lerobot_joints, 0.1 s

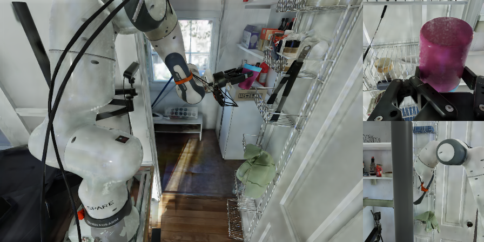R joints 70 20 -14 -120 -121 97 148, 553 443 394, 95 -8 31, 9 100 0, 73. Camera 192 -282 592, 6 84 -53, 100 -6 0
{"j1.pos": 70.2, "j2.pos": 20.0, "j3.pos": -14.4, "j4.pos": -119.5, "j5.pos": -120.6, "j6.pos": 96.6, "j7.pos": 147.9, "grip.pos": 83}

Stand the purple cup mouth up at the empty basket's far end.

{"j1.pos": 69.3, "j2.pos": 21.0, "j3.pos": -14.8, "j4.pos": -117.8, "j5.pos": -120.2, "j6.pos": 97.7, "j7.pos": 147.4, "grip.pos": 37}
